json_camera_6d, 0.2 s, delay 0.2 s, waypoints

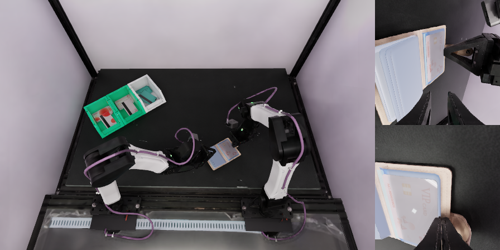R 219 93 1031, -26 63 73, 83 -24 50, 0. L 106 119 953, 75 -8 66, 46 -66 -60, 15. Camera 956, -2 -51 -86
{"right": {"position": [0.219, 0.093, 1.031], "rotation": [-0.497, -0.736, 0.460, 0.828, -0.244, 0.504], "gripper": 0.000}, "left": {"position": [0.106, 0.119, 0.953], "rotation": [-0.483, -0.746, 0.458, 0.456, -0.661, -0.596], "gripper": 0.015}}

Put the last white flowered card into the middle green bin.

{"right": {"position": [0.199, 0.103, 1.031], "rotation": [-0.556, -0.695, 0.456, 0.794, -0.283, 0.537], "gripper": 0.000}, "left": {"position": [0.129, 0.123, 0.985], "rotation": [-0.490, -0.745, 0.453, 0.428, -0.658, -0.620], "gripper": 0.016}}
